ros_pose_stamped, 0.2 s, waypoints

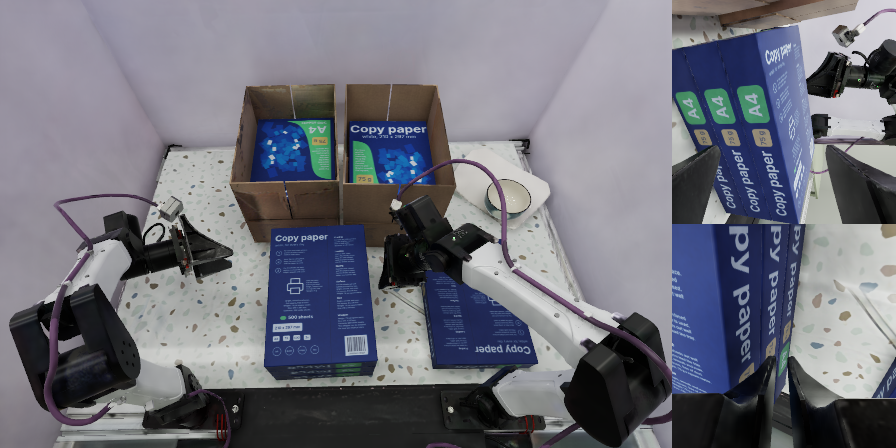R 232 -92 126, 27 42 -87, 14 -91 -40, 13. L 270 241 175, 41 -88 -22, -15 -31 94, 86. Camera -80 -1 851, 54 1 -84, 0 -100 -2
right_pose: {position: {x: 0.2315, y: -0.0917, z: 0.1262}, orientation: {x: -0.965, y: -0.041, z: -0.151, w: 0.211}}
right_gripper: {position: 0.0125}
left_pose: {position: {x: 0.2700, y: 0.2409, z: 0.1745}, orientation: {x: 0.779, y: 0.066, z: 0.216, w: 0.585}}
left_gripper: {position: 0.0862}

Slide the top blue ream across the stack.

right_pose: {position: {x: 0.2319, y: -0.0917, z: 0.1262}, orientation: {x: -0.965, y: -0.041, z: -0.152, w: 0.211}}
right_gripper: {position: 0.0127}
left_pose: {position: {x: 0.2780, y: 0.2405, z: 0.1536}, orientation: {x: 0.766, y: 0.105, z: 0.180, w: 0.608}}
left_gripper: {position: 0.0868}
